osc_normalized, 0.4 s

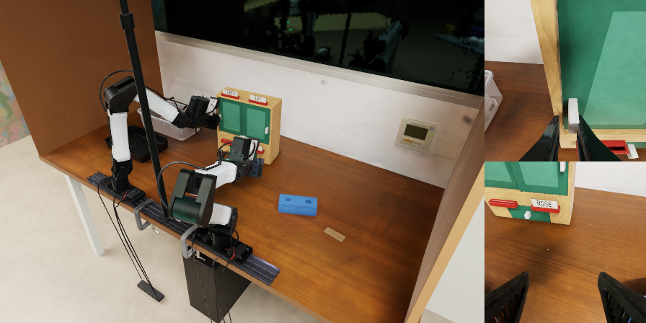R 281 -176 161, 83 22 -50, 26 -97 0, 70. L 460 125 181, 92 10 -38, 11 -99 0, 18. Camera -598 -742 901, 67 47 -57, 57 -82 -1

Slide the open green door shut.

[-0.002, -0.107, -0.051, 0.059, 0.069, -0.133, -0.50, -0.134, -0.036, -0.001, -0.010, 0.007, -0.005, 0.47]
